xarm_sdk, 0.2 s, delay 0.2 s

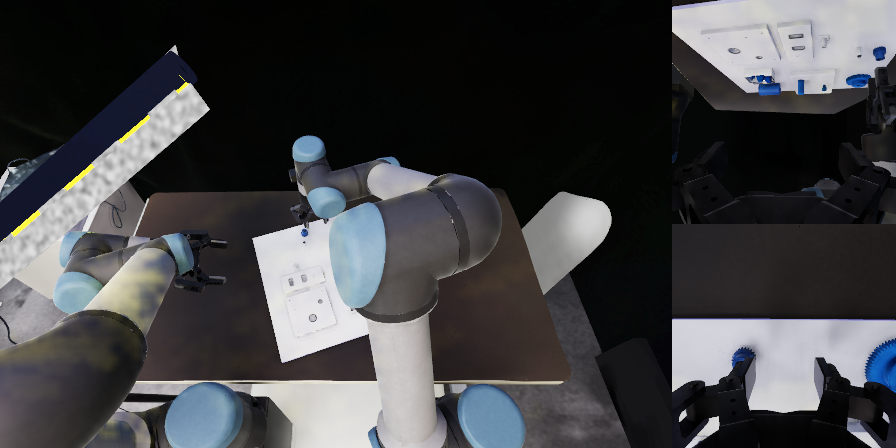R 539 85 55, 0 0 -100, 32 -95 0, 46. L 320 281 201, 14 -90 -42, 99 16 0, 85. Camera -87 9 934, 57 2 -82, 1 -100 -1
right.set_servo_cartesian([539.2, 85.4, 55.2, 180.0, 0.0, 18.9])
right.set_gripper_position(461)
left.set_servo_cartesian([319.8, 280.7, 200.7, -179.7, 65.1, 99.3])
left.set_gripper_position(847)

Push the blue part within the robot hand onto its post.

right.set_servo_cartesian([563.0, -25.1, 50.1, 179.8, 0.2, 18.9])
right.set_gripper_position(460)
left.set_servo_cartesian([319.6, 280.6, 200.6, -179.8, 65.2, 99.1])
left.set_gripper_position(848)
